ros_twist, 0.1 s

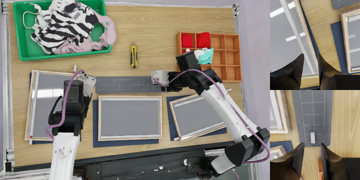R 387 -98 53, 0 40 -92, 100 -1 0, 33. L 294 285 86, 31 -6 -95, -30 -95 -4, 26. Camera 304 199 864, 7 -18 -98, -2 -98 18

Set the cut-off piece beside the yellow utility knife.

right_twist: {linear: {x: 0.000, y: 0.000, z: 0.000}, angular: {x: 0.00, y: 0.00, z: 0.00}}
right_gripper: {position: 0.032}
left_twist: {linear: {x: -0.015, y: 0.091, z: -0.041}, angular: {x: 0.01, y: -0.02, z: 0.30}}
left_gripper: {position: 0.027}
